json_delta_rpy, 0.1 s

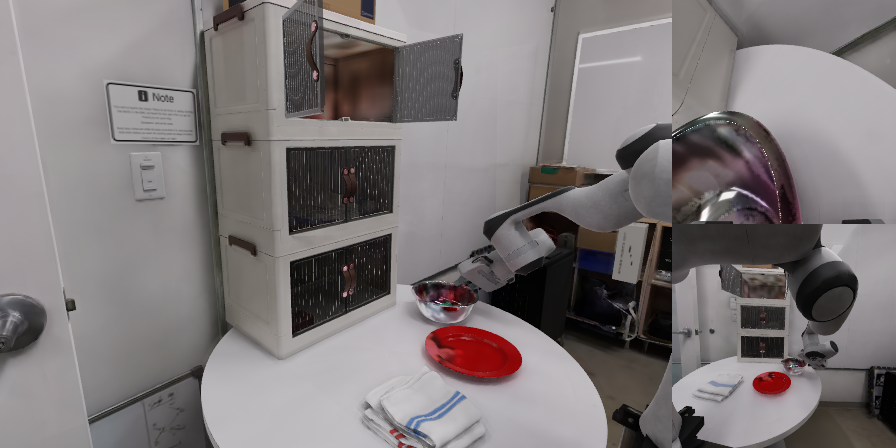R 567 -434 75, 70 33 -63, -7 -85 -52, 43. Camera 42 605 532, 71 -66 -23, -68 -73 -1

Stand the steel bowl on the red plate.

{"arm": {"position": {"x": 0.2, "y": 0.9, "z": -2.0}, "grip": 0.53}}
